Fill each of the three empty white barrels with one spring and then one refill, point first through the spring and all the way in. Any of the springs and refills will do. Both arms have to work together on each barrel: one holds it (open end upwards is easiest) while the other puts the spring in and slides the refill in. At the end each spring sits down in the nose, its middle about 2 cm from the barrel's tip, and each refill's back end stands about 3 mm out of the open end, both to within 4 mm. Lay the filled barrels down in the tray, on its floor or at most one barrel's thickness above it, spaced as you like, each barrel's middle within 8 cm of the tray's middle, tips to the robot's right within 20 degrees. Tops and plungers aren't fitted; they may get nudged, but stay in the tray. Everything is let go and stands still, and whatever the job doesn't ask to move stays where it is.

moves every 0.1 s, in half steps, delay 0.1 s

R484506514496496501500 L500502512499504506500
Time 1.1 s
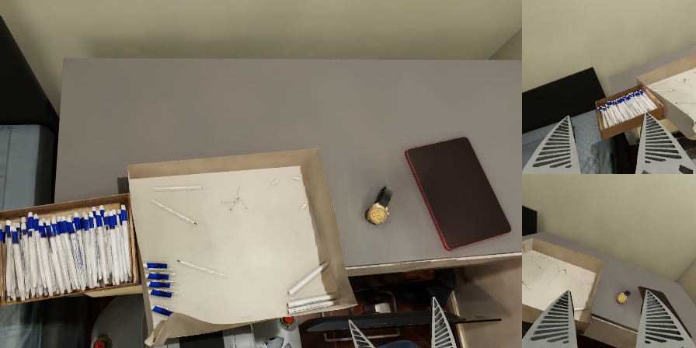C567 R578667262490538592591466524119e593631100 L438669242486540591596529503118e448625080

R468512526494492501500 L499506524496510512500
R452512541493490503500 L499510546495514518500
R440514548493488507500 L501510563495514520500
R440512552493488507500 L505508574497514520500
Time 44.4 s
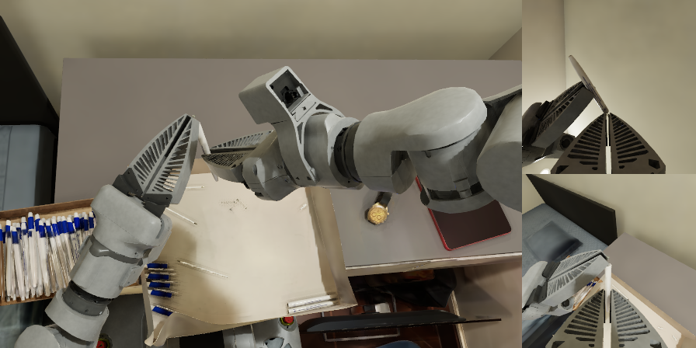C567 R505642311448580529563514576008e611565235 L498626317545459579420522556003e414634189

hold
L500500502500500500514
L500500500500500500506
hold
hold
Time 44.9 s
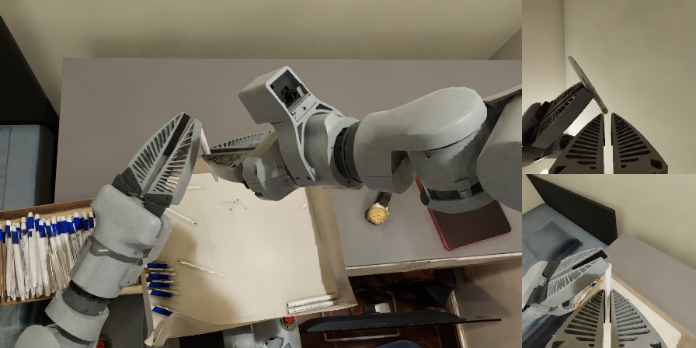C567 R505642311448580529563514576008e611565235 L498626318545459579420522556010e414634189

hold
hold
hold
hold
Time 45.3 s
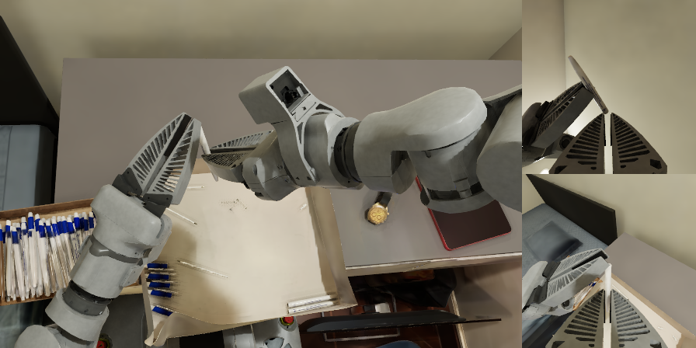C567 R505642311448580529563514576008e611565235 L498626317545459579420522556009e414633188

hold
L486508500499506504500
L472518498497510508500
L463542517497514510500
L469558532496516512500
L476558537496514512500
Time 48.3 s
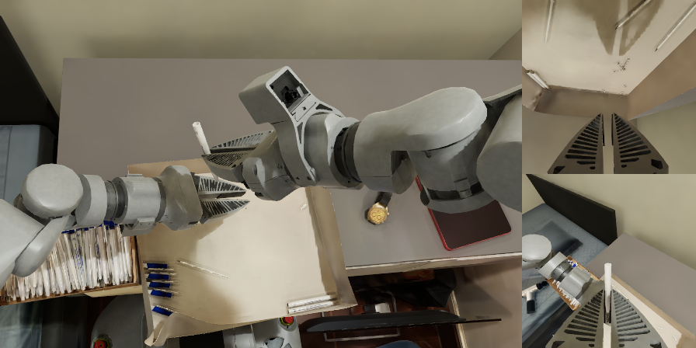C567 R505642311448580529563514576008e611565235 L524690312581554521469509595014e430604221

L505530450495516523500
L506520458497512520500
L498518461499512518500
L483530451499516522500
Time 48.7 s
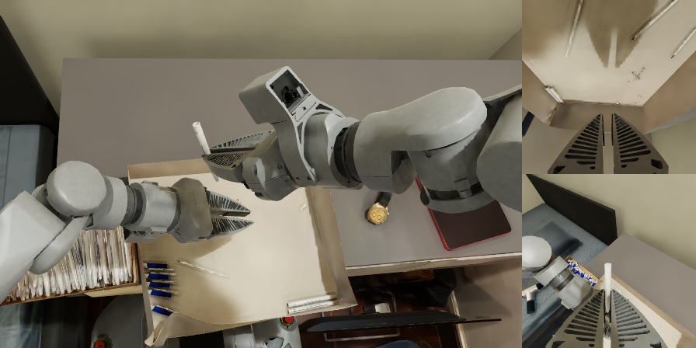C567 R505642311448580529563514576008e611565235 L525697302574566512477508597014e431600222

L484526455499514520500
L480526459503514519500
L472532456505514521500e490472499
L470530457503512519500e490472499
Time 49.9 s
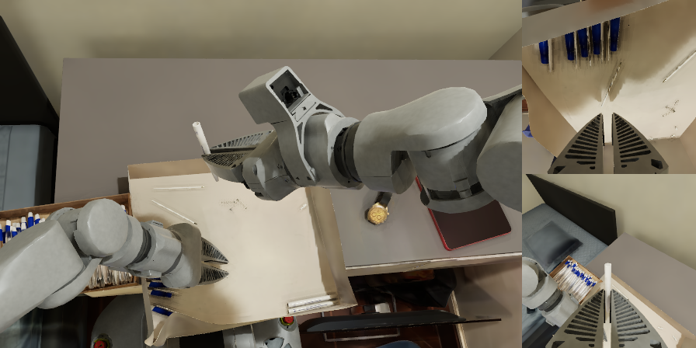C567 R505642311448580529563514576008e611565235 L516712283557582502496501600014e427595221

L494504501
L492508503502500502500
L492510501e507490505
L494510499502502502500e509490505
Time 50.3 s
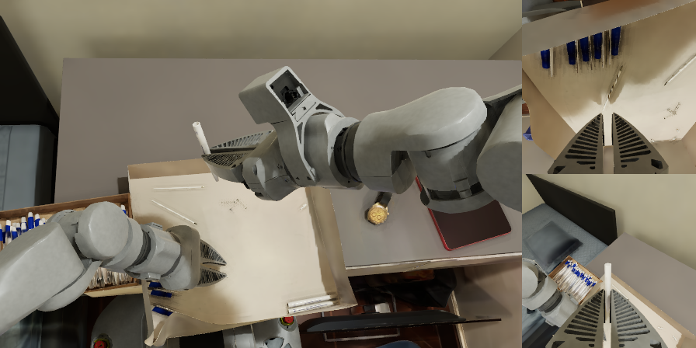C567 R505642311448580529563514576008e611565235 L514714282555583501497501600014e427594221

L501498508
L501498506
L499500504
L499500504
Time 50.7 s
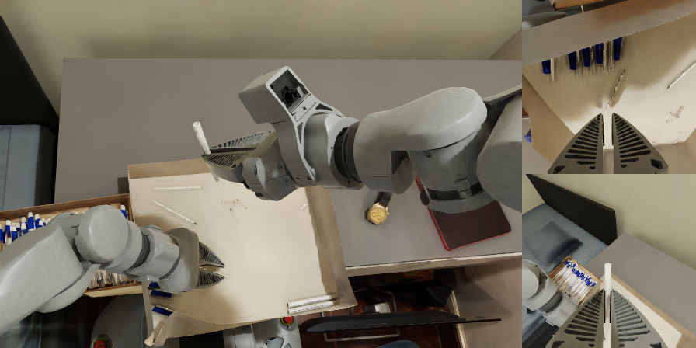C567 R505642311448580529563514576008e611565235 L514714282555583502497500600014e428594222

L499500504
L499500504
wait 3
L500502502
L498506502
L498510500
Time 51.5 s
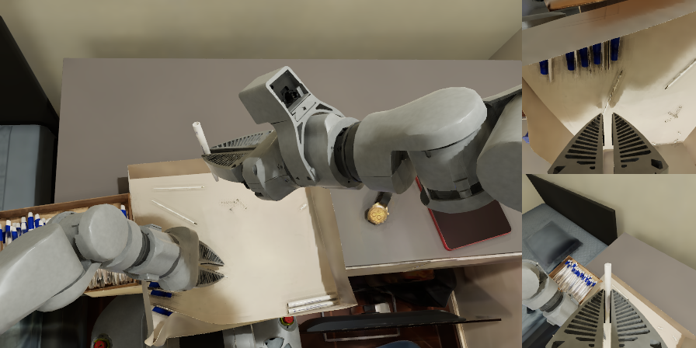C567 R505642311448580529563514576008e611565235 L514714283555584502497499600014e428594222

L500514498
L500512498
L501510496
L500508498
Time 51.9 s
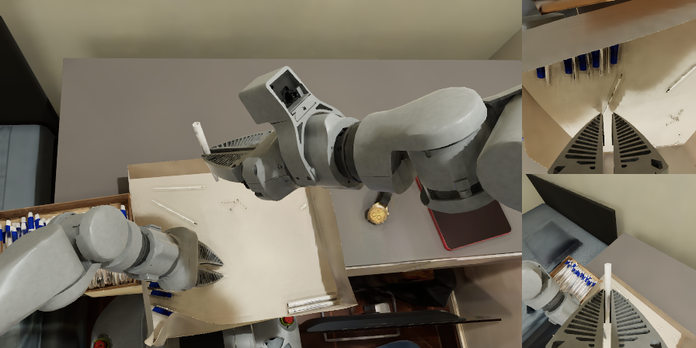C567 R505642311448580529563514576008e611565235 L514716283555584502497499600014e429595222

L500506498
L500504498
L500504498
L500504498e507494505
L500504498e507494505
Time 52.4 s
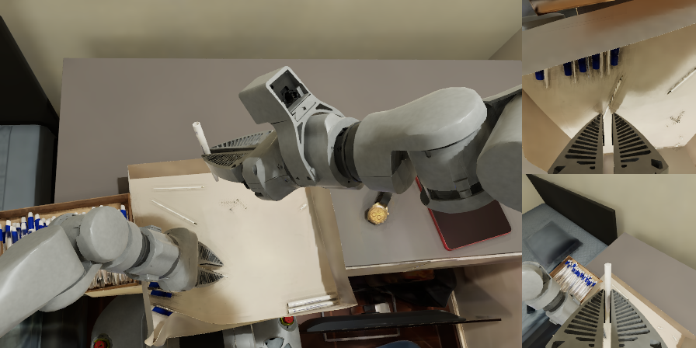C567 R505642311448580529563514576008e611565235 L514718282555584502497500600014e429595222

L504496503
L504496503
L502500500498498500495
L500502500498500500495
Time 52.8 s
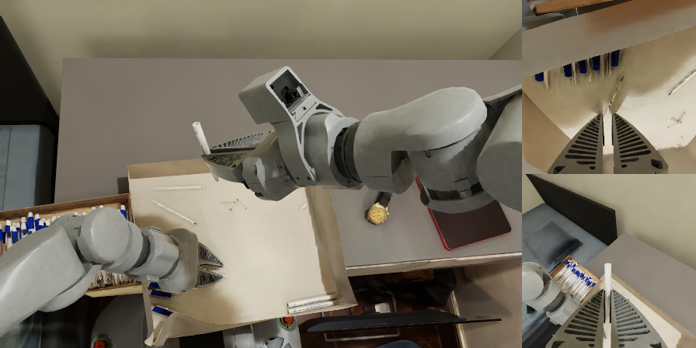C567 R505642311448580529563514576008e611565235 L514717283555584502497499600013e430595223

L500502500500500500495
L500504498
L500504498
L496502499
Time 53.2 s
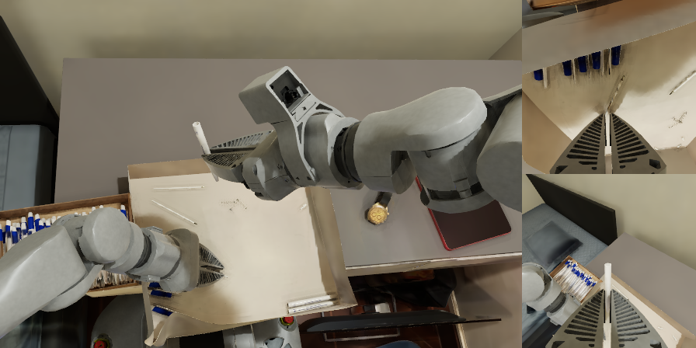C567 R505642311448580529563514576008e611565235 L514718283555584502498499600006e430595223

L498502500500500500495
L498502500500500500495
hold
L500502500
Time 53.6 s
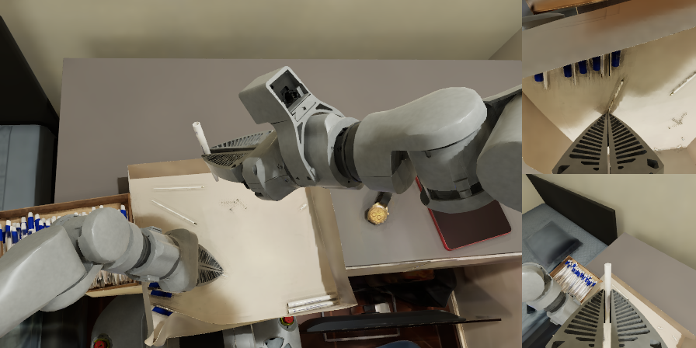C567 R505642311448580529563514576008e611565235 L514718283555584502497499600000e430595223

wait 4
L500496500
L500492500
L500486500
L498482500
L498482502500498500516
L497482504500498500516
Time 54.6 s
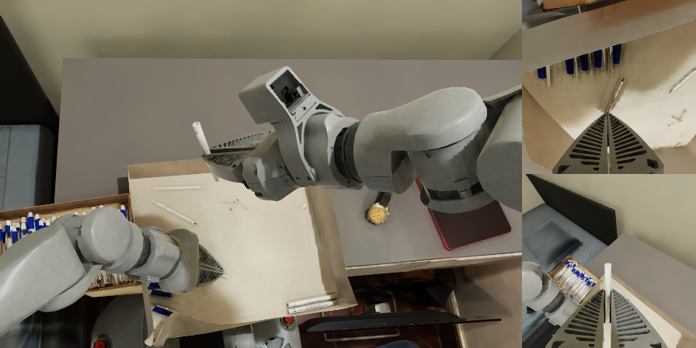C567 R505642311448580529563514576008e611565235 L514716282555584501498500600003e430594223

L499484506500500500512
L499486506
L501490506
L501492506
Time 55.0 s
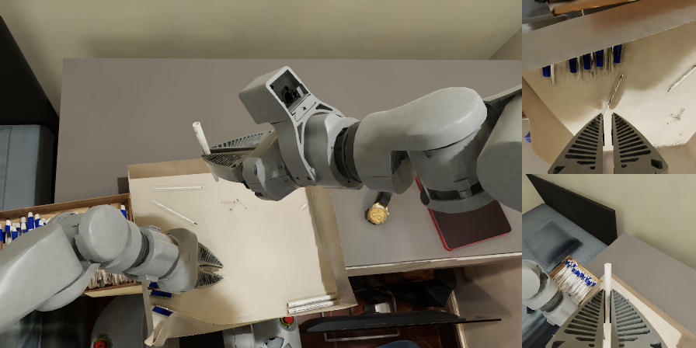C567 R505642311448580529563514576008e611565235 L514715282555584501498500600014e429593222

L501492504
L503492505
L503492505
L502494502
hold
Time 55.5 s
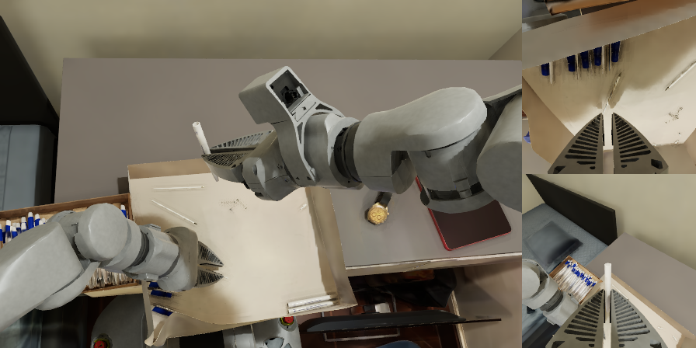C567 R505642311448580529563514576008e611565235 L514714283555584502498500600014e429592222

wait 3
L500504498
L503510496
L503514496
L503516496
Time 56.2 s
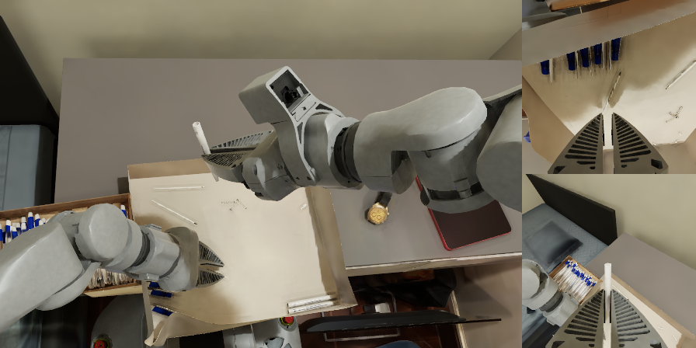C567 R505642311448580529563514576008e611565235 L514715282555584502497500600014e429593222

L502514498
L502512498
L500510500
L500510500
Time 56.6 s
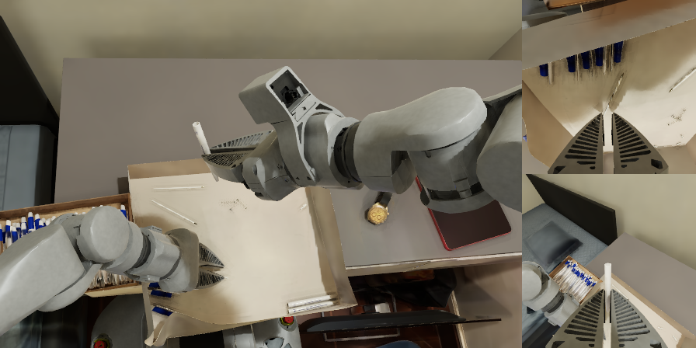C567 R505642311448580529563514576008e611565235 L514716282555583502497500600014e430594223

L500510498
L500508498
L500508498
L500508498
L500508498
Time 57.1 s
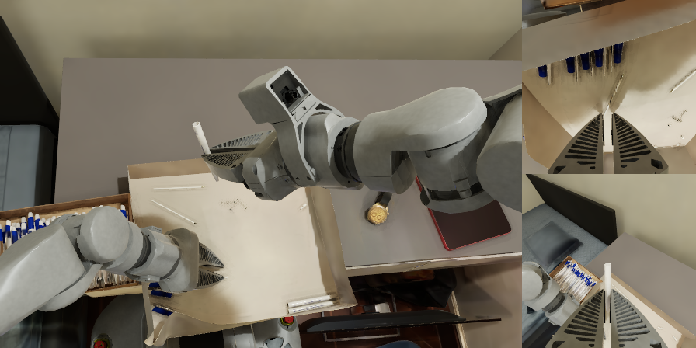C567 R505642311448580529563514576008e611565235 L515717282555583502497500600014e430594223

L498508500
L498506500500500502495
L500504498500500502495
L500504500
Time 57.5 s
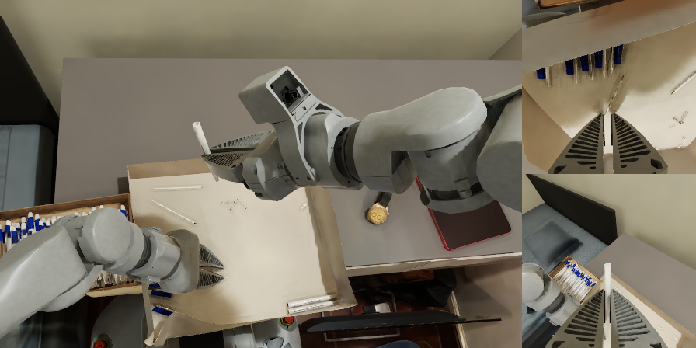C567 R505642311448580529563514576008e611565235 L515718282555584501497500600008e430594223

hold
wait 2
L498502500500500500495
L498502500500500500495
L500502500
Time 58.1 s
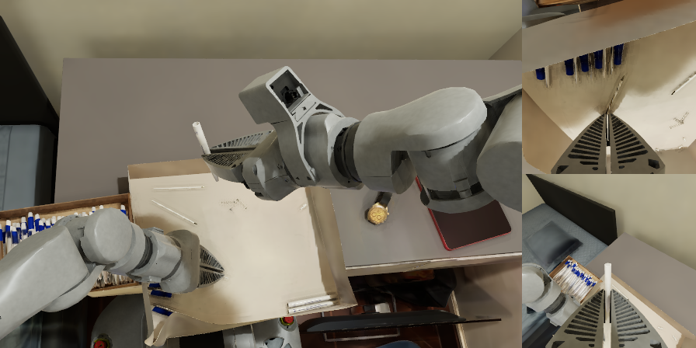C567 R505642311448580529563514576008e611565235 L515718282554584502497500600000e430595223

L500504500
hold
hold
hold
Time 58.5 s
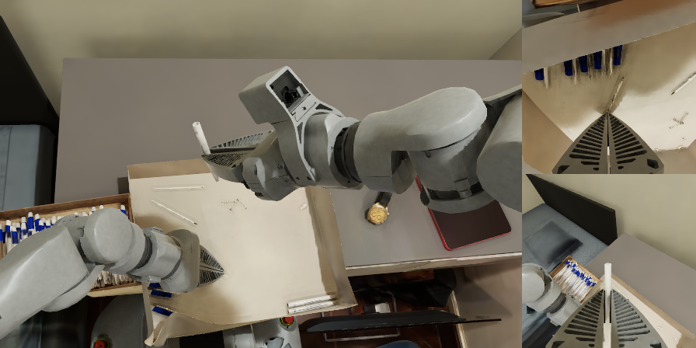C567 R505642311448580529563514576008e611565235 L515718282555584502497500600000e430594223

hold
L500496498
L500492498
L500476502501496496500
L497462508501490490500
L497450520503482482500
L494446527503478480500
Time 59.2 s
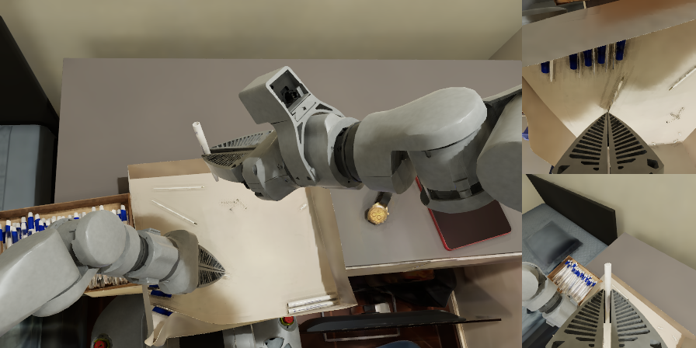C567 R505642311448580529563514576008e611565235 L515712283559581506492499600000e425594220

L494448527503476478500
L494450525503476476500
L492454525503476476500
L490456527503476476500
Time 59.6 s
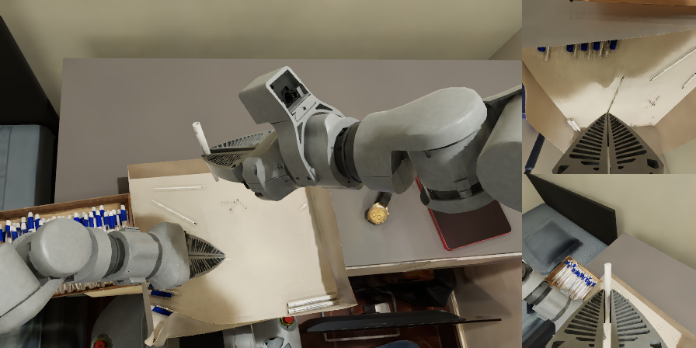C567 R505642311448580529563514576008e611565235 L514703289569570518476499597000e417594214

L488456527503476478500
L488454527503476478500
L488452527503476476500
L486454524503476476500
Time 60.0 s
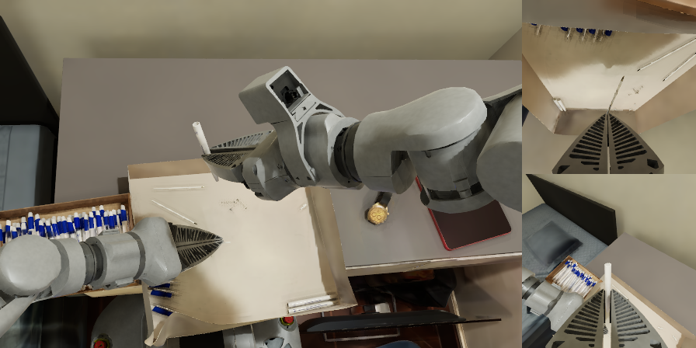C567 R505642311448580529563514576008e611565235 L512694295574559531460502592000e410596207

L482452524501476476500
L482450526501476476500
L480448527503476476500
L480448525503478476500
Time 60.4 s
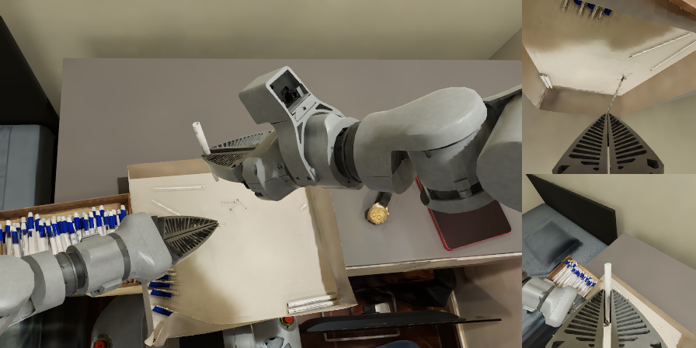C567 R505642311448580529563514576008e611565235 L509685300577546545446508584000e405598200

L478444525501478476500
L476442525501478476500e481516463
L476440525503478476500e481516463
L475452517499478476500
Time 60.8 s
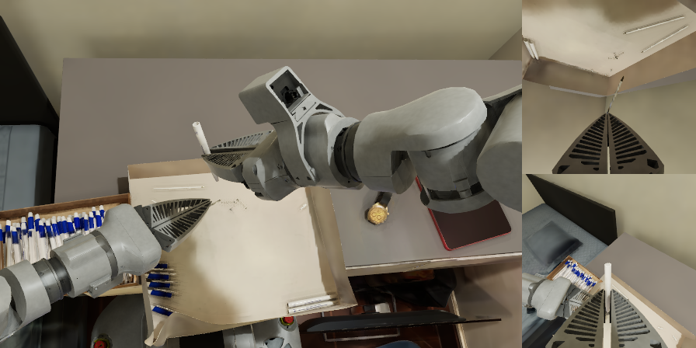C567 R505642311448580529563514576008e611565235 L505673305576532557436515576000e402600194

L475444521502478474500
L472434524504478474500
L473432522502478474500
L471428522502480474500
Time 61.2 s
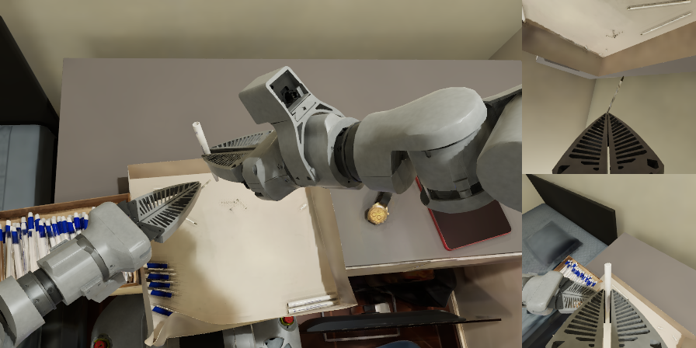C567 R505642311448580529563514576008e611565235 L501661309571519568429527566000e399601190

L471426522502480474500
L470424524502480474500
L473420522502482472500
L471418522502482472500
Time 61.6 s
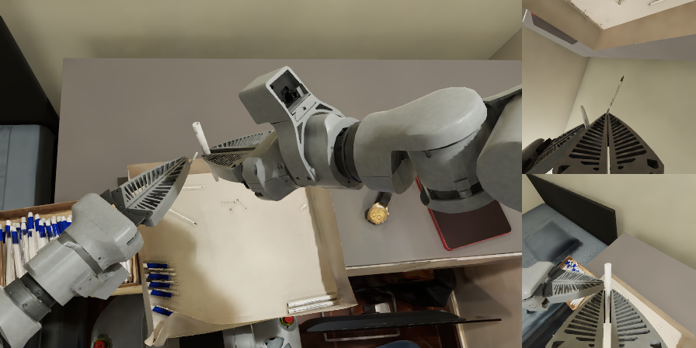C567 R505642311448580529563514576008e611565235 L496647314564506577428540557000e398602187

L473416522502482472500
L474414523504484472500e498512486
L476416523504486472500e499516490
L481434517498486469500
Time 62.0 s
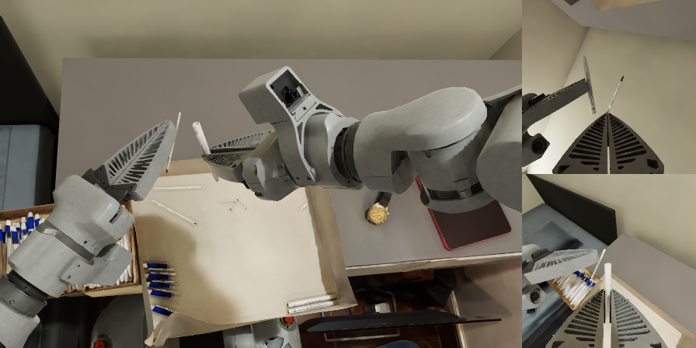C567 R505642311448580529563514576008e611565235 L490629319554492584430552550000e398603185

L489428521500488470500
L493418523505490468500
L497424524505490468500
L502430525505490468500
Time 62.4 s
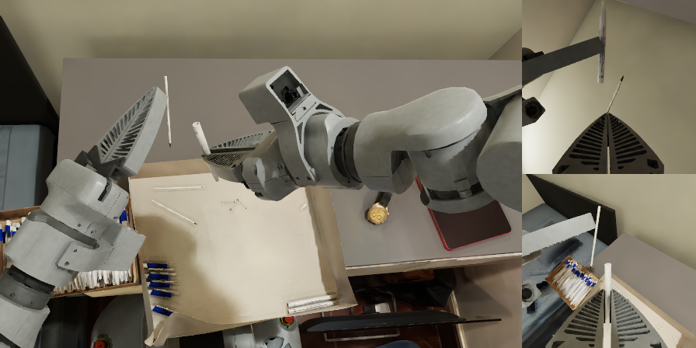C567 R505642311448580529563514576008e611565235 L488615323544481588439565545000e400606187

L511448522504492472500
L513466520503494476500
L510486516500496484500
L509496509499496492500
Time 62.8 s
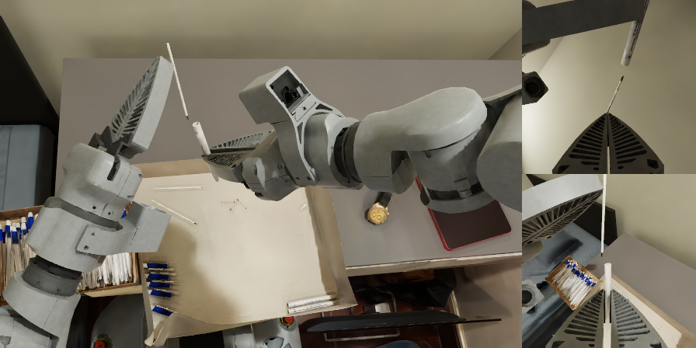C567 R505642311448580529563514576008e611565235 L491608327537472589448573545000e403611192

L505500507501496494500e511522506
L501498504e508518501
L500504502
hold
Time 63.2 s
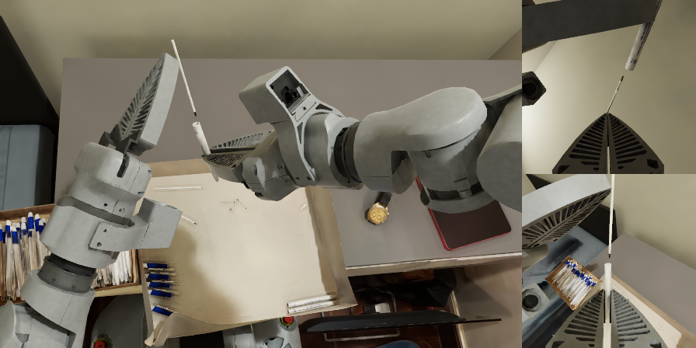C567 R505642311448580529563514576008e611565235 L491609327535472589449574544000e405614194

L498494502
L496494501
L496494501
L498496500
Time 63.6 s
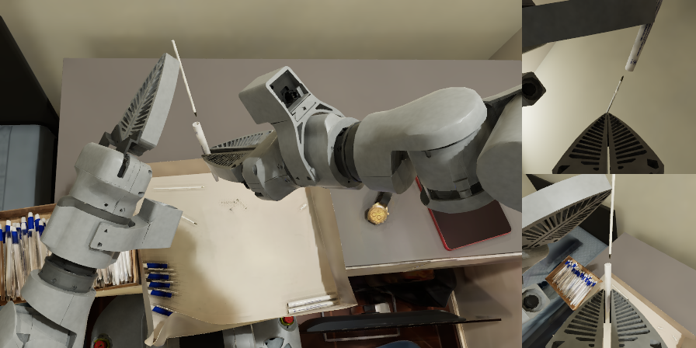C567 R505642311448580529563514576008e611565235 L491609327535471589449574544000e405614194

hold
hold
hold
hold
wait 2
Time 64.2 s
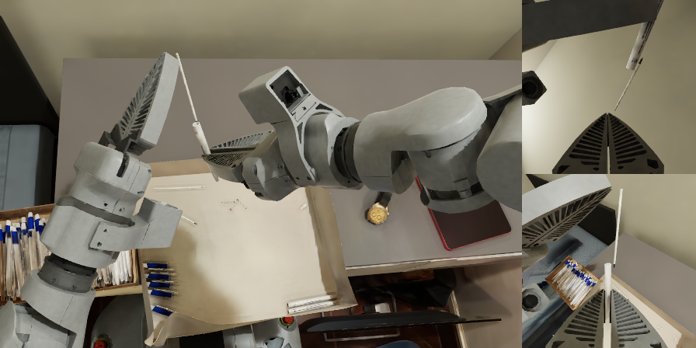C567 R505642311448580529563514576008e611565235 L491608327535471589449574544000e405614194

hold
hold
hold
hold
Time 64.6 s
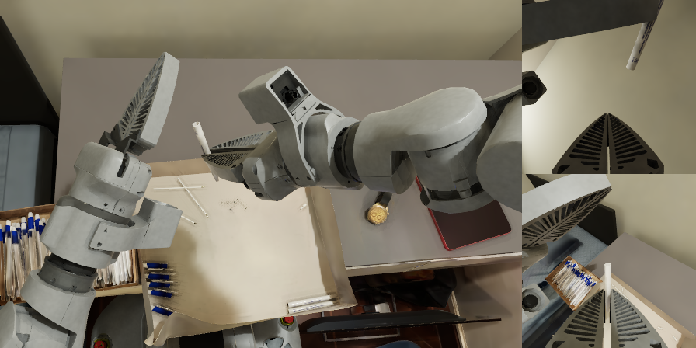C567 R505642311448580529563514576008e611565235 L491608327535471589449574544000e405614194

hold
hold
L493506493492498503500
L486512486483496504500
L484526484473496504500
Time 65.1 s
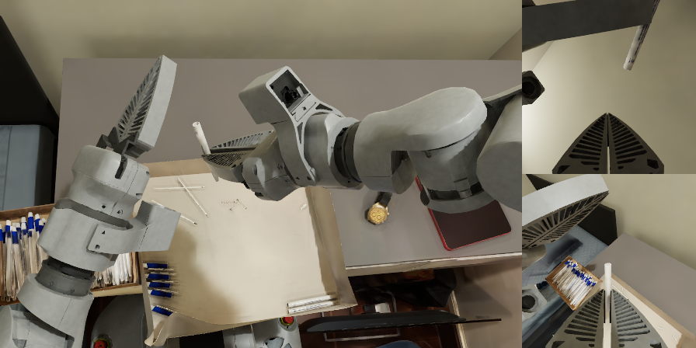C567 R505642311448580529563514576008e611565235 L490610326534477591447576539000e404612192

L486542488465494503500
L490550488463492505500
L494552489463492505500
L497554490463494507512
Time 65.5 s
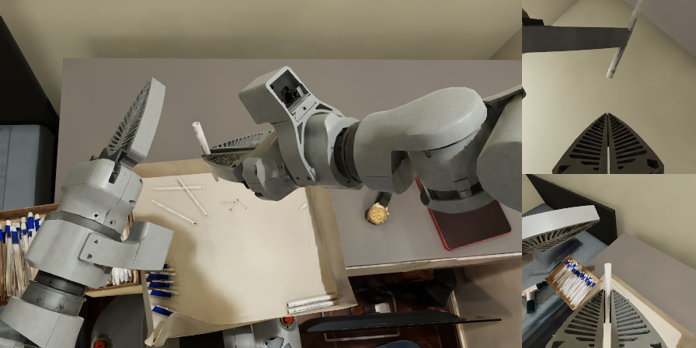C567 R505642311448580529563514576008e611565235 L486621324528503596444581514000e400605189

L499556490464494509512
L504558488464494509508
L510562487464494509500
L514560486466496511500e516500529
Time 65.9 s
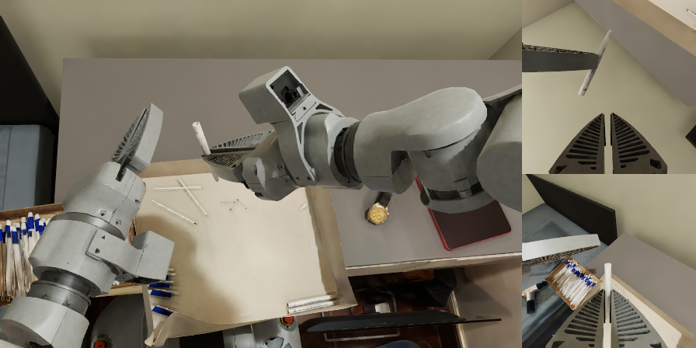C567 R505642311448580529563514576008e611565235 L485635322521530593439578488010e400602191

L516564486466498513500e519506533
L516548490479500507500
L518546488480500509500
L512562484474496512500
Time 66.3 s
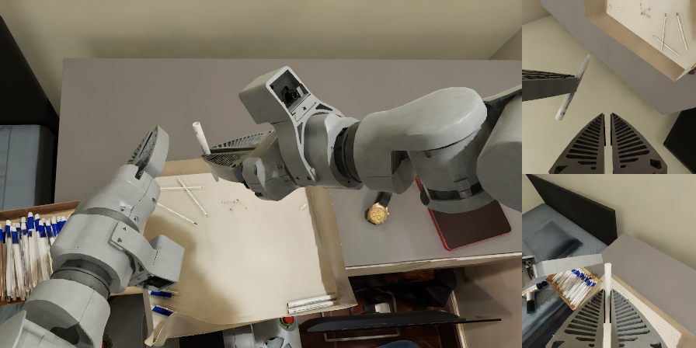C567 R505642311448580529563514576008e611565235 L485646319515548586433570473010e404602197

L518548486478498511500
L520546487480500511500
L521562483478500515500
L520556485480500513500
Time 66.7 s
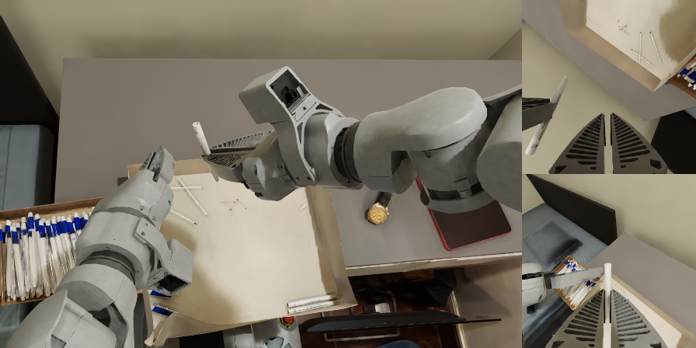C567 R505642311448580529563514576008e611565235 L487658316508563577428557460010e409601204

L523552483482500516500e539480548
L523562479479500519500e549476556
L522542489484498516500
L524546487485500518500
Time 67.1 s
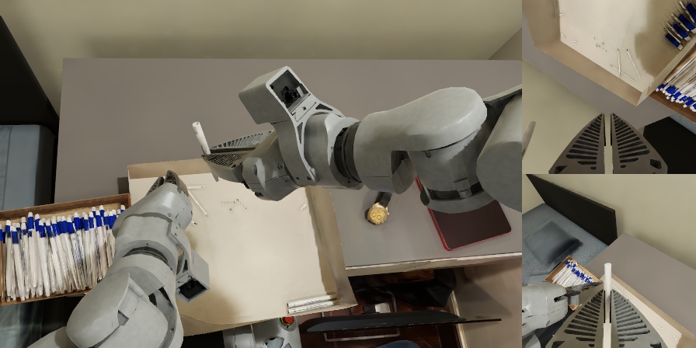C567 R505642311448580529563514576008e611565235 L489670312499573568423543452010e418598214

L527562482485500522500
L523538493491500519500
L526526504495500520500
L525550494490500525500e606448550
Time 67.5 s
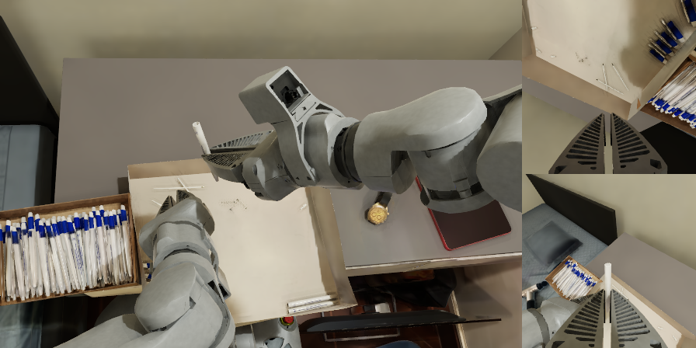C567 R505642311448580529563514576008e611565235 L492684307487579559418525448010e432591223

L529544496493502523500e613458543
L532540513499504522500
L530552518499504524500
L529566512496504526500
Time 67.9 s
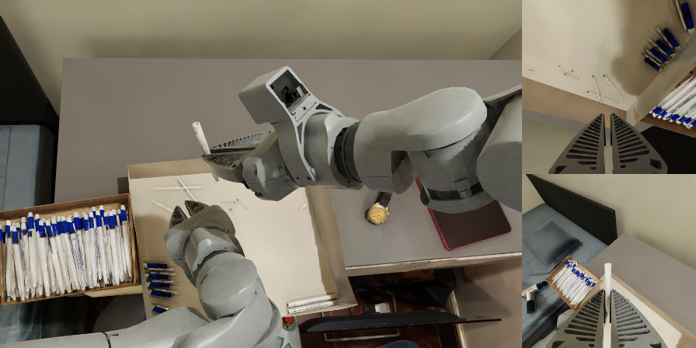C567 R505642311448580529563514576008e611565235 L496695308473578556416509447010e451587230

L520560527497508518500e592512507
L512552544497510510500e564504501
L504530557499510506500
L502524541499508504500
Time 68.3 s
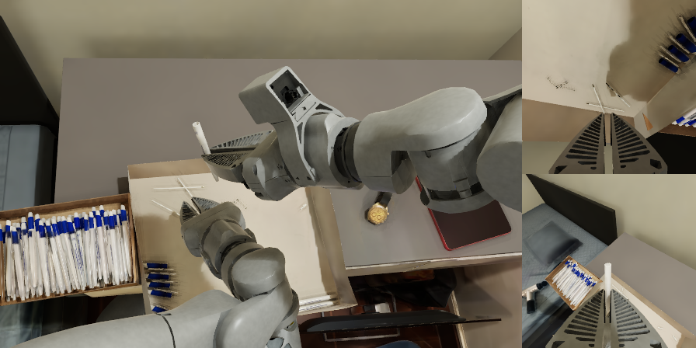C567 R505642311448580529563514576008e611565235 L498705316470576557413501452010e465591231

L498528526496506501500
L497528522494504499500e522496499
L497522520494504497500e522492499
L501506524
